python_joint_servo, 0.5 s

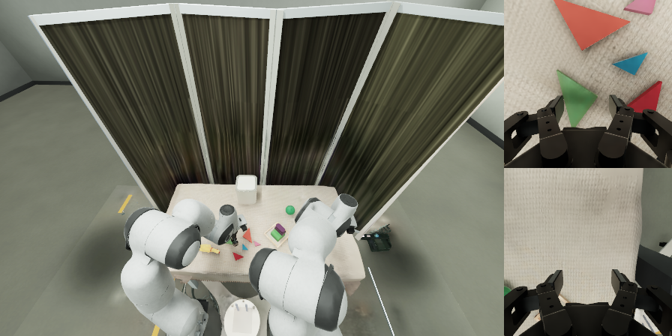R joints -63 -28 37 -158 23 132 1, 325 -423 193, 0 1 -100, -100 3 0, 61. L joints -26 8 0 -155 0 163 -9, 364 71 45, 0 0 -100, -89 -46 0, 57. Camera -110 -56 1147, 69 2 -72, 2 -100 0
right.servo_j([-1.107, -0.489, 0.652, -2.751, 0.399, 2.303, 0.021])
right.gripper.move(0.061)
left.servo_j([-0.453, 0.140, -0.008, -2.706, 0.003, 2.849, -0.157])
left.gripper.move(0.057)

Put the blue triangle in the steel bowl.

left.servo_j([-0.434, 0.103, -0.129, -2.707, 0.042, 2.808, 0.424])
left.gripper.move(0.037)
